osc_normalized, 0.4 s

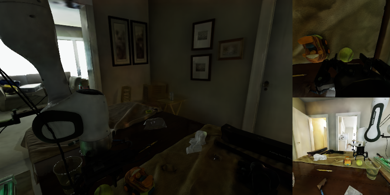R 306 -73 58, 0 0 -100, -100 7 0, 89. Camera 167 -456 479, 65 72 -25, 74 -67 -2

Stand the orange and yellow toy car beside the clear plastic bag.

[-0.002, 0.001, 0.069, -0.001, -0.002, 0.006, -1.00]
